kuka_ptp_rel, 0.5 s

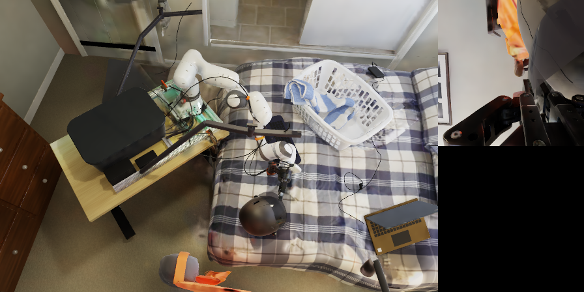R joints -55 90 -39 -48 -68 117 44, 850 27 87, 62 -78 7, 3 -7 -100, 8. Camera 1051 -536 1642, -38 27 -88, 58 81 0

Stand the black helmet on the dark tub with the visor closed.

PTP_REL {A1 0.06, A2 -0.28, A3 0.23, A4 -0.32, A5 -0.18, A6 0.03, A7 0.20}
GRIP(0.1)
